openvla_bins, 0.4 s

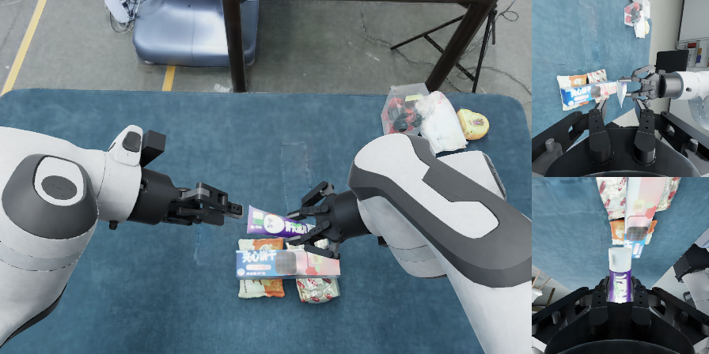R 54 93 686, -71 29 64, 1 92 -39, 31. L -67 60 606, 77 25 59, 64 -30 -70, 45. Camera 867, 1 -39 -92

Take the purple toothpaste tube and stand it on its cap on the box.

128 128 128 128 128 128 0 142 132 140 128 128 129 135
